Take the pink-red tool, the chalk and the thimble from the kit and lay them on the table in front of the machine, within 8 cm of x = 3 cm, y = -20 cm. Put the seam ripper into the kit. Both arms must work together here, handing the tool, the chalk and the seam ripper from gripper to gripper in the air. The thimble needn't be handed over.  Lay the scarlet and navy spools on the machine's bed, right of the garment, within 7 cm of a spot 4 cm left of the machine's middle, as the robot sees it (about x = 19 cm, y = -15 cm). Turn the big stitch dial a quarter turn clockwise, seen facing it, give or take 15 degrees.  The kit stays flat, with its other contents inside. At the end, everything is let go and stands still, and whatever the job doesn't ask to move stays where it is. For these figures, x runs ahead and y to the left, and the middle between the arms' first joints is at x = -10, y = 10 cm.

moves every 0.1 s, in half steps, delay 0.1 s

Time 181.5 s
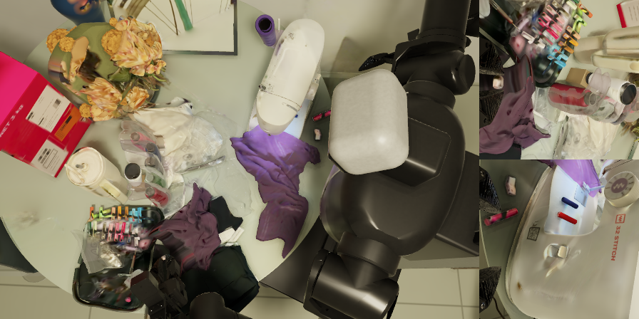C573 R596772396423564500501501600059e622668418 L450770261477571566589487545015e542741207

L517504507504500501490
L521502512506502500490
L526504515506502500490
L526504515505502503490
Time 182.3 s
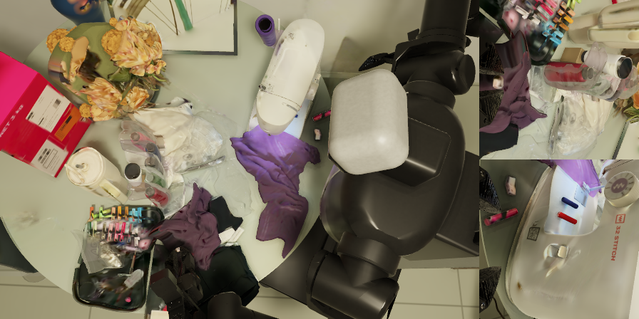C573 R596772396423564500501501600059e622668418 L458771266478566572590485541015e553743210

L518502509
L518504509504502501490e518494492
L521502512506504500490e522492489
L525506511504504501490
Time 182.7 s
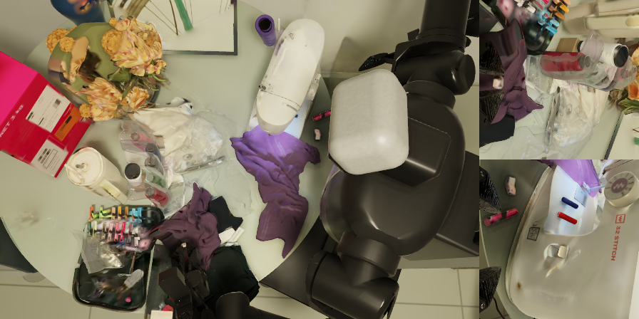C573 R596772396423564500501501600059e622668418 L463772270479562575591484538015e558743211

L523504514505502503490
L526504515505502503490
L526504515504502501490e529490491
L526504515506502500490e527488485
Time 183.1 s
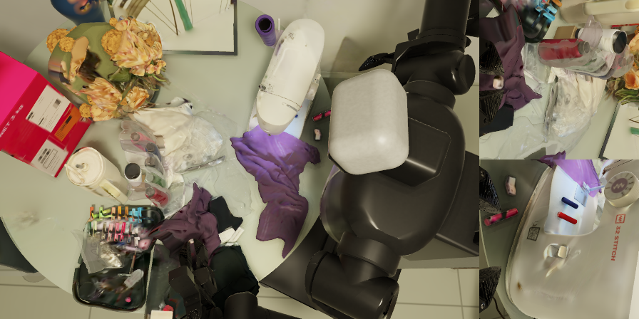C573 R596772396423564500501501600059e622668418 L467772272479559578592485537015e563742212

L527506512504504501490
L520506508
L518504511504502501490
L522504516505502503490e522486484
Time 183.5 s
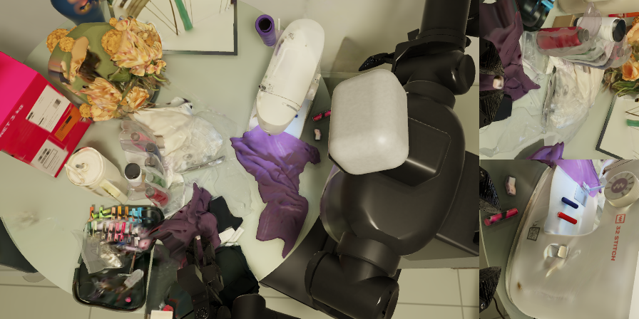C573 R596772396423564500501501600059e622668418 L472773275480556580593484534015e568740210

L526506517504502501490e524482477
L531508513504504501490
L528506514506504500490
L528506514506502500490e520484485
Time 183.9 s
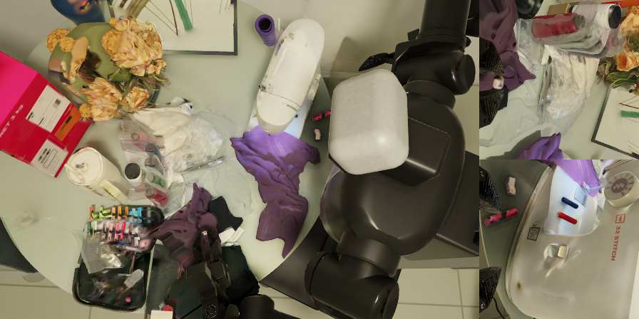C573 R596772396423564500501501600059e622668418 L477773278481552583593484532015e573738208

L526506517504502501490e518480477
L530510514504504501490
L521504512
L520508510504502499490e508484480
